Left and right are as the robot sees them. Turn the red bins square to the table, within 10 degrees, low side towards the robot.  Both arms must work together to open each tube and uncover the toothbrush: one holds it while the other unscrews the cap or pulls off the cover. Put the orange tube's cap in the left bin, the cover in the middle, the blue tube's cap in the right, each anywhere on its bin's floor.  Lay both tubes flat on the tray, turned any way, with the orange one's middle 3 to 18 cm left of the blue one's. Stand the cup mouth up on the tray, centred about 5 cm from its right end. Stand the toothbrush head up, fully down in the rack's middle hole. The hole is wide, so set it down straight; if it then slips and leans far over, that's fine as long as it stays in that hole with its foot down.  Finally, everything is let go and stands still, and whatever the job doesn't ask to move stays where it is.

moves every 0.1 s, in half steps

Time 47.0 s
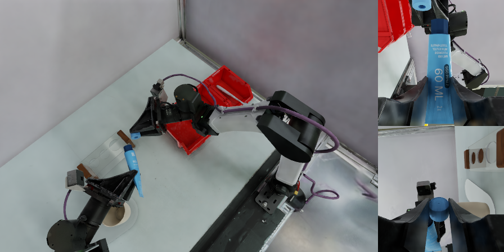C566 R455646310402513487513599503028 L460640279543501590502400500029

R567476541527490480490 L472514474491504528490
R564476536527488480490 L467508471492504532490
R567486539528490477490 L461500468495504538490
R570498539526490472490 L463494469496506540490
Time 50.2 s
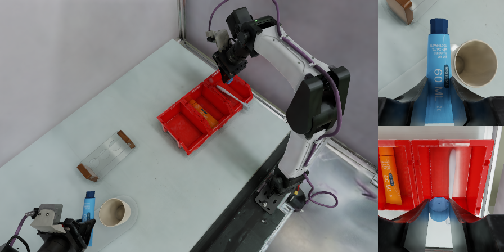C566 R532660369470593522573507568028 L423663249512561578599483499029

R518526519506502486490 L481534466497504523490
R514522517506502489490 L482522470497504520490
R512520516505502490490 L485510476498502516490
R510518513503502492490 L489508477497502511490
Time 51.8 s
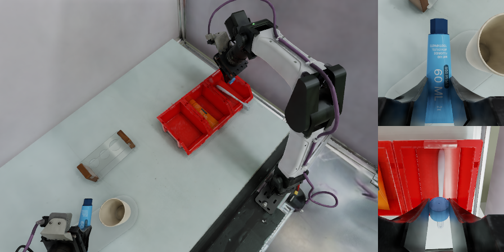C566 R534663372476594525573500568028 L418669244502562578600501497029

L510506490495502494490
L509508495496502496490
L506504497
hold
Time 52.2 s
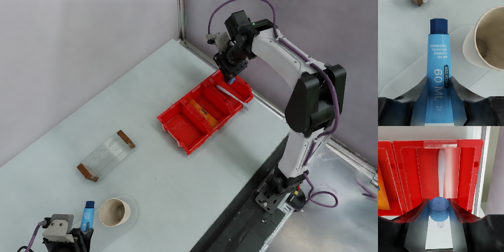C566 R534663372476594525574501568028 L419670243503564576600499496029

hold
L498498504
L498498504
L498498504
L498498504
L498498504
L498498504
L498498504
L498498504
R494502503496498504490 L497510500499500499490
R490506507491498508490 L496522496497498500490
R474522513481498518490 L493550490492498500490
R464530520472498526490 L489576483487498501490
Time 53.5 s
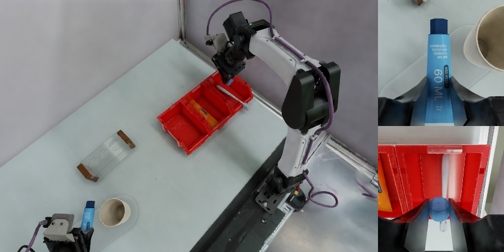C566 R532667373473594520573507568028 L419672243504565576600499496029

R464546515475498523490 L492586480487498501490
R470562501480500519490 L493584481490496501490
R476552489488498514490 L492558488493496504490
R479546492495500513490 L487540495497496506490
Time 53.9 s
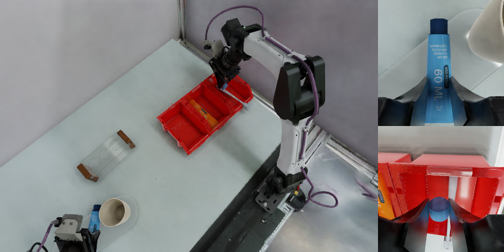C566 R529676373467594510572519566028 L419683241506568573600496496029

R480544497500500508490 L487532495498496507490
R482536501501500507490 L492532494497496506490
R484528504503500506490 L496532490496496504490
R486514505503498506490 L496526490494496503490
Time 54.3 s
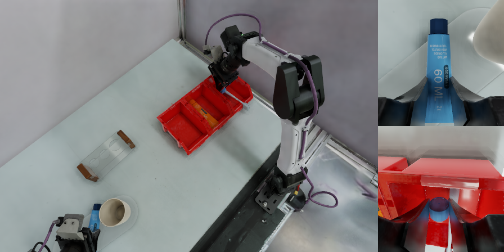C566 R528682373465593510573520566028 L418685242504567574600498496029

R487506504 L496520490494498503490
R487502501501498504514 L496518490496498501517
R490502498500498503509 L497520489496496501517
R490502498500498503509 L497518489496496501517
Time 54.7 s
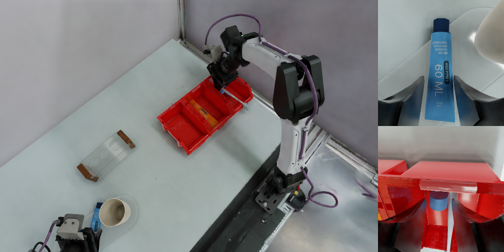C566 R528682374465593511573520566037 L418685242504567574600499496044

R490504495 L499518490494496500500
R492504497 L502514490494498500500
R494502497 L500512492
L502506493
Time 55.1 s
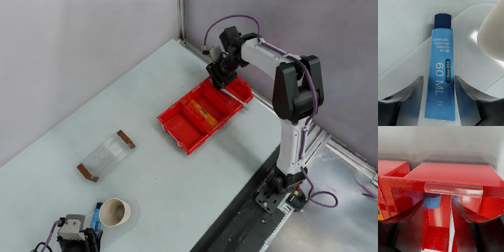C566 R527682373464593510572521566037 L418687241503568573600499497045

R501490501 L500494494
R503480503 L500480494
R508446509 L502452490
R515412513 L502424484
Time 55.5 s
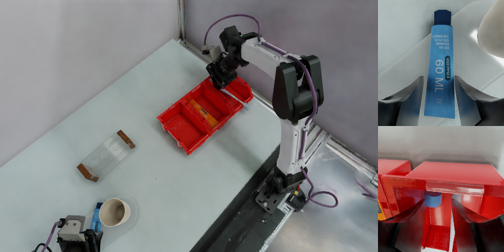C566 R527680373463593510572521566037 L418687239503569572600498497045

R506384500 L501386477
R499380476503500500500 L493352481
R488416437502500496500 L496368484
R475432416506502497500 L507400485
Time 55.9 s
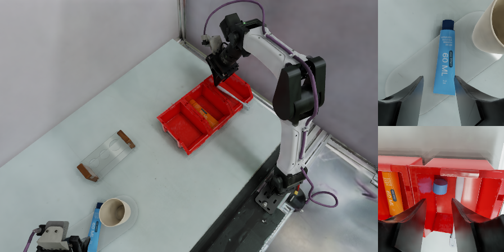C566 R525670371463592509571522566037 L415670237499568573600502499045

R463440414511502497500 L519438485499504493500
R464448427516504499500 L520462489497504491500
R470456454518506499500 L513462499502504496500
R480468470518510499500 L507460504506504500500
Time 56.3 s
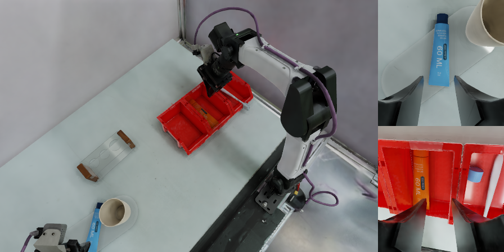C566 R518666357463593509570521569037 L417669234502571570600498499045

R485468478518510499500 L503460509507504502500
R489468486518508499500 L501458510508504503500
R493466496517508500500 L500458511510504505500
R496466498517506500500 L500460511510504505500
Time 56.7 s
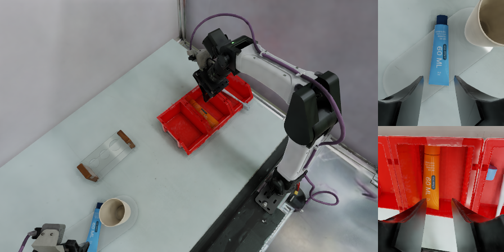C566 R514666353464593512571519568037 L417666234502571571600499498045

R497468500514506500500 L503472509507504502500
R499468496514506500500 L504488504
R499466496514504500500
R499466496516504499500 L503506500
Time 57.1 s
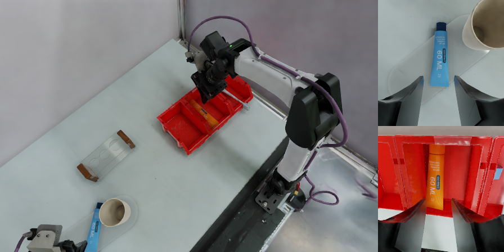C566 R513666350464593513571518568037 L417663235503568573600499497045

R500466497514504500500 L500506500
R503468503514504500500 L500506500
R507472507514506500500 L499506499
R510470510514506500500 L499506499
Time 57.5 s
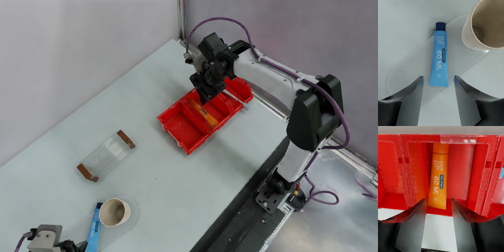C566 R512665349465593514572517568037 L418663235503568573600499497045

R510470510513504502500 L500506500
R507468510513504502500 L500506500
R507468510513502502500 L500506500
R507472510513502502500 L500506500
